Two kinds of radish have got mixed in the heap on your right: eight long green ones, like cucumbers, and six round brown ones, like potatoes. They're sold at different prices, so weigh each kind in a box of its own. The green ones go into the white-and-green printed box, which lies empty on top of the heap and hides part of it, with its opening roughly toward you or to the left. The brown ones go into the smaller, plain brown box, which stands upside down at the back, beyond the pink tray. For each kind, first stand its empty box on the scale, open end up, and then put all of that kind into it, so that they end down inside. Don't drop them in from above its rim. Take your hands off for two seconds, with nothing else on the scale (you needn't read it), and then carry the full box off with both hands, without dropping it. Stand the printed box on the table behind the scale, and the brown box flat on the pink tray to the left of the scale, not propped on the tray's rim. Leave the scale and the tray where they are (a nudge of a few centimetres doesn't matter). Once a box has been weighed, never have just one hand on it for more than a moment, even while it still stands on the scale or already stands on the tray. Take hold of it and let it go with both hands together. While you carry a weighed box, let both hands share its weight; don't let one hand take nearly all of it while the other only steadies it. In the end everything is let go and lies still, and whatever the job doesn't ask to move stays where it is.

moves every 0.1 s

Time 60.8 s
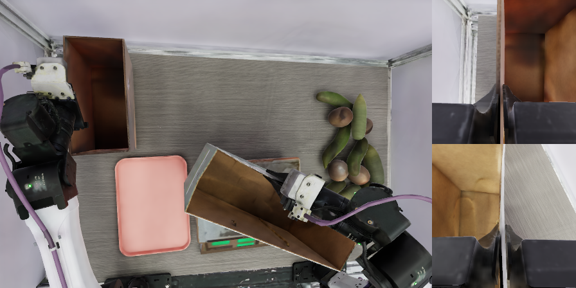C599 R547629235429558540543491590005 L446661275492567574600507505004

R504499485493500502495 L516503500500505494497
R504499485493500502495 L516503500500505494497
R504499486494500502495 L516503500500505494497
R504500489495500501495 L516503500500505494497
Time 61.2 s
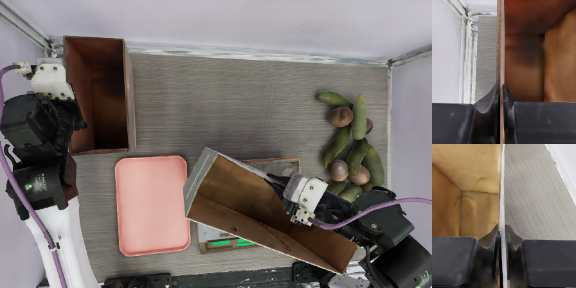C599 R548628232428557538543494590005 L446661275492567574600507505004

R503502492496501500495 L516503500499505494497
R502504497497501499495 L516503500499505494497
R501505501 L516503500499505494497
R501505502 L516503500499505494497
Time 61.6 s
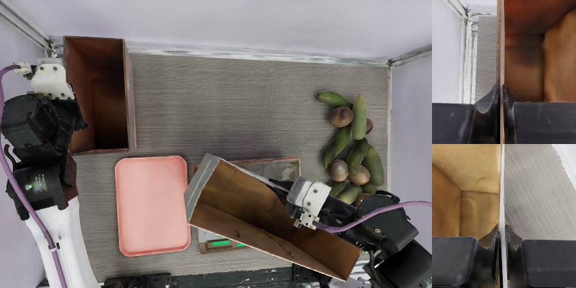C599 R548628230428558537543497590005 L446661275492566574600507505004

R500503503 L516503500499505494497
R499502504 L516503500499505494497
R499502504 L516503500499505494497
R499502504 L516503500499505494497
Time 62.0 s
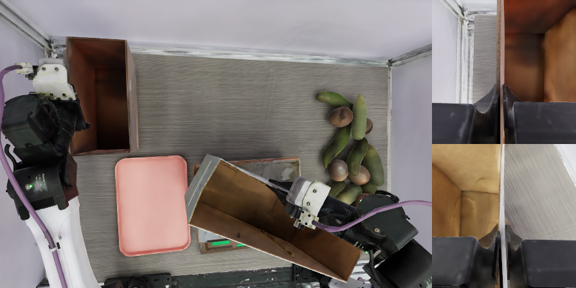C599 R549629230428559536543497590005 L448662275495567574600504503004

R499502504 L511502501500503496497
R499501504 L505499502
R499501504 L497497503
R499501504 L495496503
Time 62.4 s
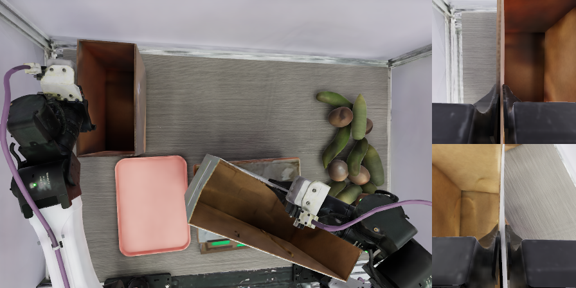C599 R548629230428559536543497590005 L451663274500568573600500500004

R500501503 L495496503
L495497503
L495497503
R500498501 L495497503
R500498500 L495497503
R500498500 L495497503
L496497503
L496497503
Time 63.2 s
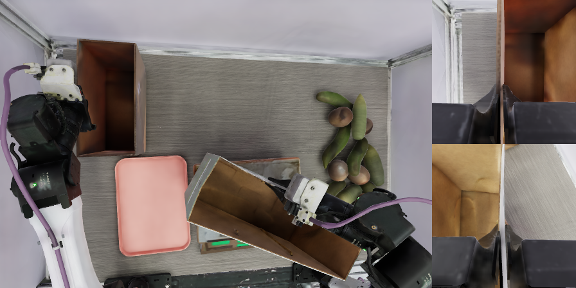C599 R548629231428559537544497590005 L451663275500568573600500500004

L497497503
L497497502
L498497502
L498498500
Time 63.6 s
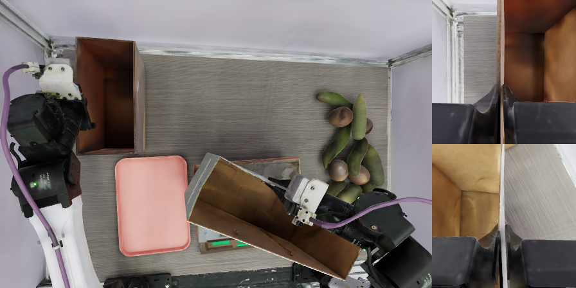C599 R548629231428559537544497590005 L451662276499567574600501501004

hold
hold
hold
hold
hold
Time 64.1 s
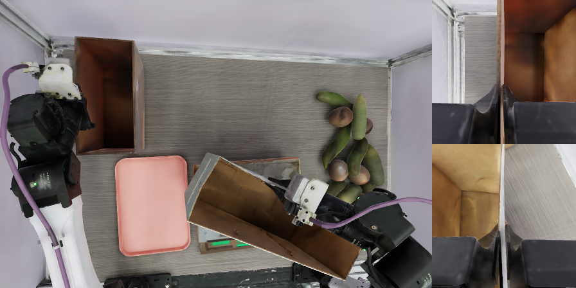C599 R548629231428559537544497590005 L451662276499567574600501501004

R500500500500500500540 L503501497499501500540
R500500500500500500540 L505502496498502499540
R510491493499500499534 L506493485496502499536
R520484485497499499500 L505484472494502498505
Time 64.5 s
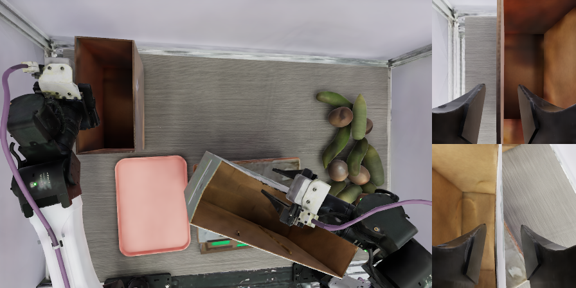C599 R549626230427557538544496590045 L451663275499567574600501501044

R533469477498500501500 L505467456493502498500
R542466471499499503500 L507446443494503498500
R536484477496500500500 L506444452498503499500
R538487482497501500500 L507443454501504500500
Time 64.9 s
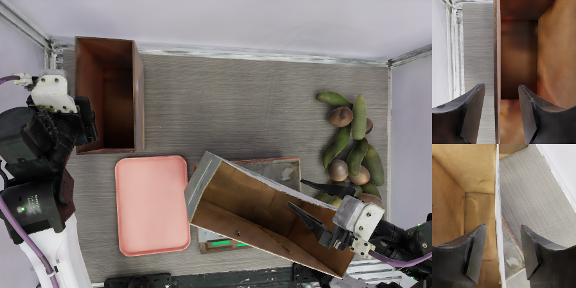C599 R558614226425552542546494589045 L452653266500570572600499500045

R536489489498501501500 L511456455500506500500
R540492496499502501500 L515466454497508500500
R534495498 L513475461497507500500
R534499498498502500500 L515475459498508500500
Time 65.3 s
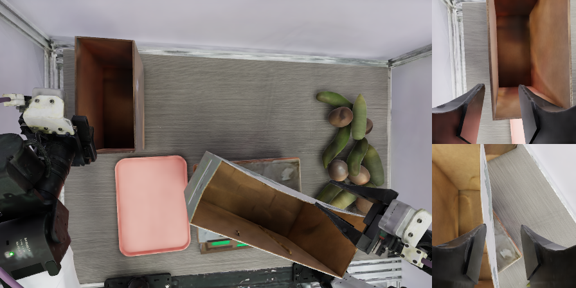C599 R569609228426548547550493586045 L455643257503569572600499496045

R534504497496502499500 L518473456499509500500
R540507500496503498500 L522472450499510500500
R535510500495503498500 L519480456498509500500
R535517500493503496500 L522485455497509499511
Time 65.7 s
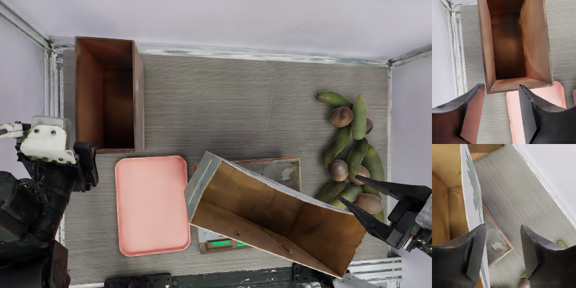C599 R580607230429547552555492583045 L459633248506566575600501491046

R534524499491502495500 L523491456496510499511
R541529501489503494500 L526494452494511499508
R532527500489502495500 L521496460495509499500
R530531499488501495500 L524493459496510499509
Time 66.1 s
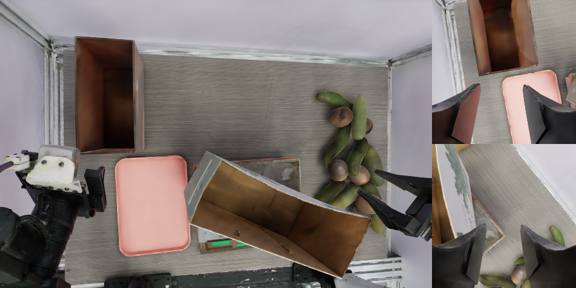C599 R592610232434551555560492579045 L463629238511565575599501486057

R528535499488501495500 L526496457496511499509
R534540502487502494500 L529496452495512499507
R529538502487502495500 L524498460495510499500
R529535499489502496500 L525496458496511499500
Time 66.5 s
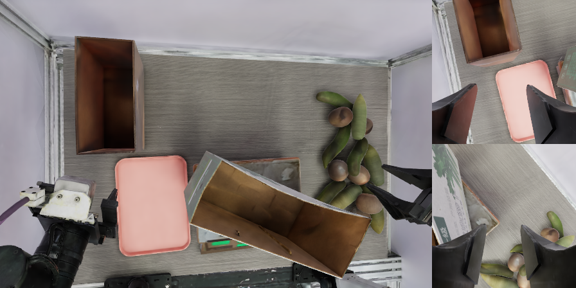C599 R601616234439557555563493577045 L468625229516565575598501479064

R528536498489501496500 L526498457496511499500
R534543499487502496500 L529499451495512499500
R527530499491502497500 L524500460496510499500
R526530496491501497508 L522498460497510499500
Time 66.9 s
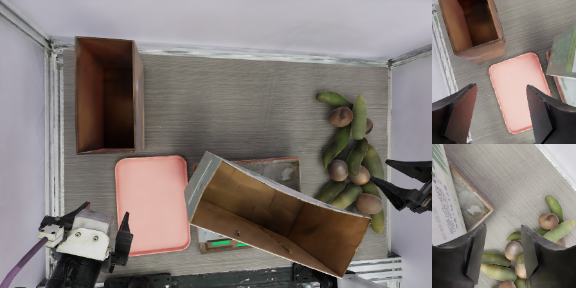C599 R610625236444563553566496575045 L474621219521563575596502472064

R525532495491501497508 L521499462497510499500
R532538496490502496506 L523500459497510499500
R526530496491502497500 L520502467497509499500
R527529496492502497500 L514505475496507499500
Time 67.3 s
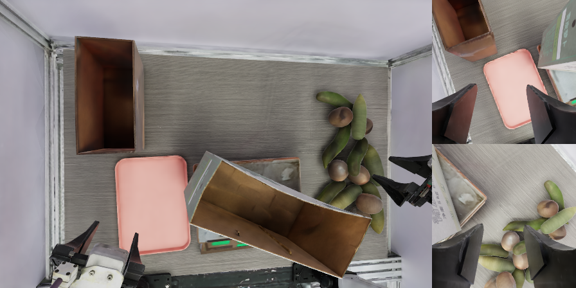C599 R618632237448568552569498573052 L479618212525561576594503467064

R527531496492502496500 L509508485495505499500
R534540497489503495500 L506512490493504499500
R540544496488504495507 L506512492493504499500
R540544497489504495507 L506512492493504499500
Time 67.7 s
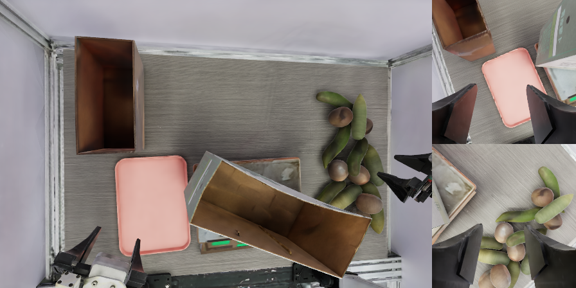C599 R627638237453572551571497570056 L479618210526561575594502465064

R539549497487504495506 L505511494494503500500
R538551497487504495500 L504508496496502500500
R538551497487504495500 L502505498
R539553497486504496500 L500502499
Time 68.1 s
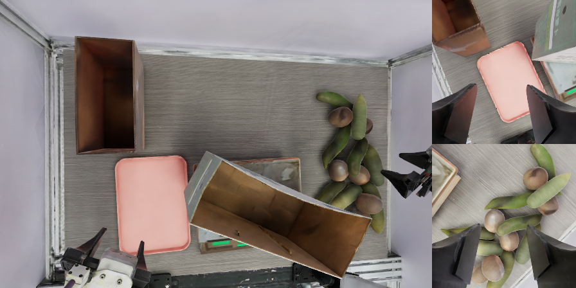C599 R638647238459577550575497566059 L481621208528564571593500463064

R539554496486504496500
R539555495486504496500
R538555493486504496500
R537553492486504497500
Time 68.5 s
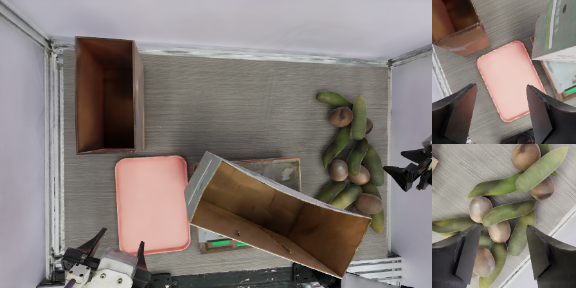C599 R650657239466582547578497562059 L481621208528565571593500463064

R537553492486504497500
R537554490486504497500
R537555488486504497500
R536555487486504498500
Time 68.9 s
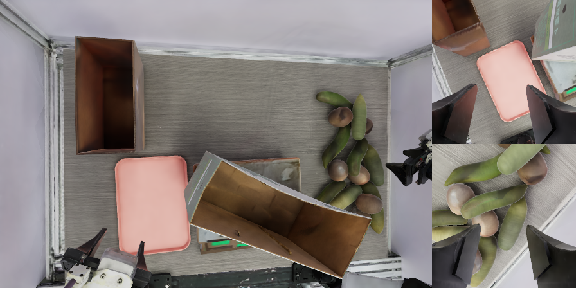C599 R661668240473586544581496558059 L481621208528565571593500463064

R535554487486504498500
R532553486486503499500
R527550484486503499500
R521545483487502500500
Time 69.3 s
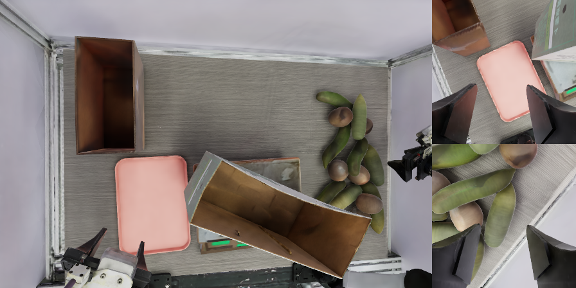C599 R671677240479589540584495555059 L481621208528565571593500463064

R516540483488502501500
R512535483489501502500
R509534483489501503500
R506533482489501504500
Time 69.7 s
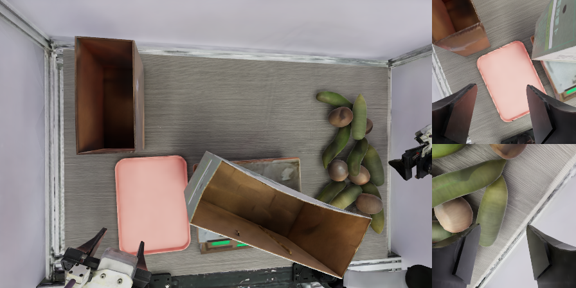C599 R676681240482590539585494553059 L481621208528565571593500463064

R504533481488501504500
R502532480488501505500
R501532480488501505500
R501532479488501505500
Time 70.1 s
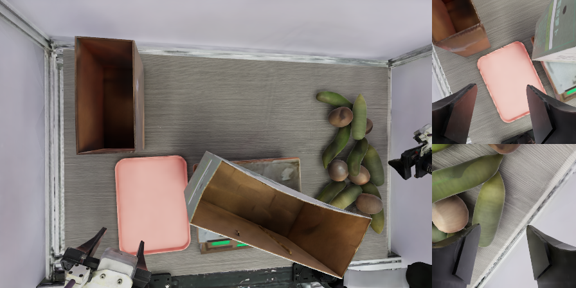C599 R678684239482591538585495552059 L481621208528564571593500463064

R500529480489501505500
R498527480489501505500
R497525481490500505500
R496524481490500506500
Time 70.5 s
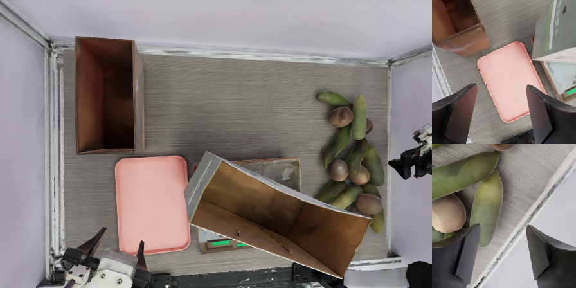C599 R679685239483591538585495552059 L481620208528564571593500463064

R495524481490500506500
R495524481489500506500
R494522482490500505500
R494515486492500504500
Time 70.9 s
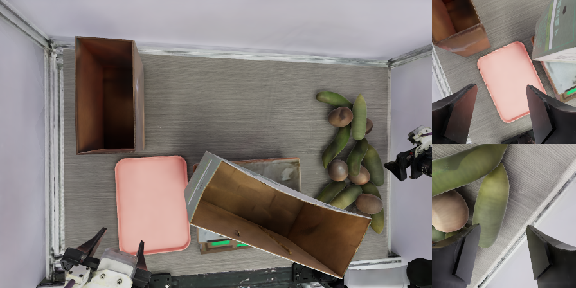C599 R679690236480593531586501552059 L481620208528564571593500463064

R496506491496500502500
R498498496
R500497499
R500497500
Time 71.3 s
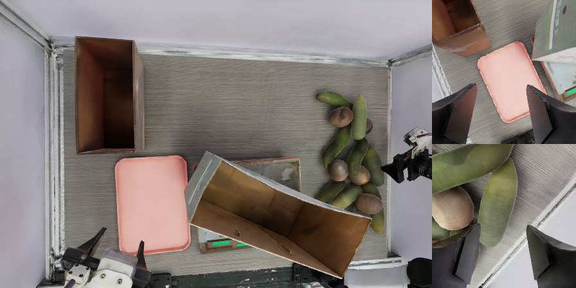C599 R678692234478593528586504552059 L481620208528564571593500463064

R501497500
R501497501
R501497501
R500497501
R500497501
R500497501
R501497501
R500497501
R500497501
R500497501
R501496501
R501496502
R501496502
R501497501
R501497501
R501498501
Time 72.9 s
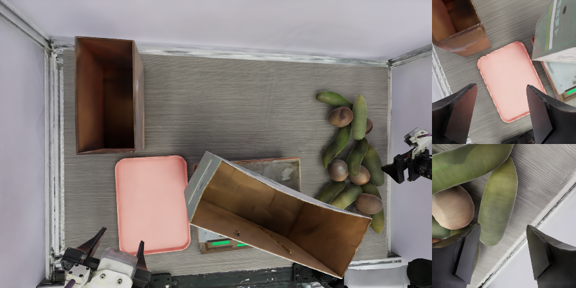C599 R678691234478593529586504552059 L481620208528564571593500463064

hold
hold
hold
R499504498495506504517
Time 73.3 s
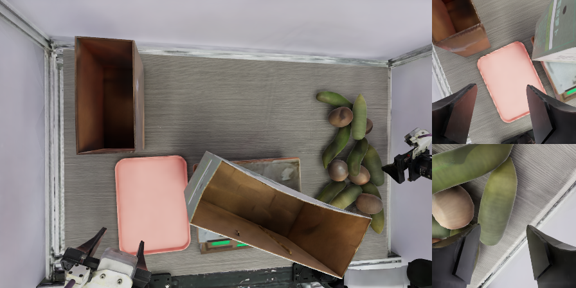C599 R678691234479593529586503552062 L481620208528564571593500463064

R498507496491513507517
R498509494486519510512
R498515493482523513500
R500521494482522513500
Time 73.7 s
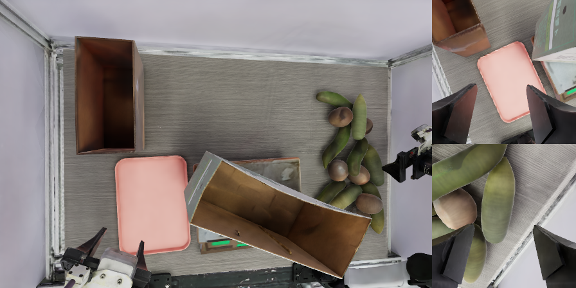C599 R679690235478594527591511539076 L481620208528564571593500463064

R501522495483520513500
R498527495487514510500
R495531495491509507500
R491536493492506505500
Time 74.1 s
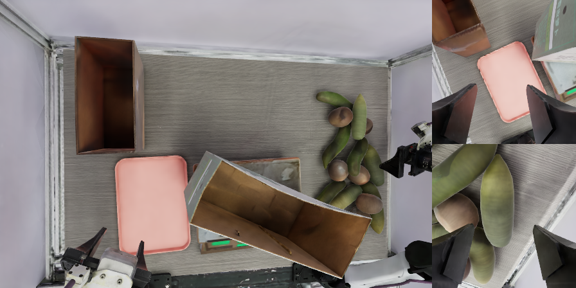C599 R680695234474594521594520527076 L481620208528564571593500463064

R490539494494504504500
R492534498496503503500
R495529501498502501500
R496523502
